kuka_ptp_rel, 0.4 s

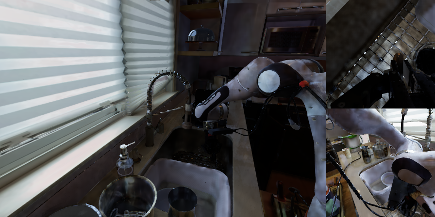R joints -32 25 -9 -114 11 113 -3, 386 -302 -62, -26 35 -90, 72 69 6, 15. Camera 311 525 529, 42 -84 -34, -89 -45 1

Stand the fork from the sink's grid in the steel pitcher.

PTP_REL {A1 0.30, A2 -7.39, A3 1.39, A4 -2.59, A5 6.20, A6 -11.28, A7 5.93}
GRIP(0.0)
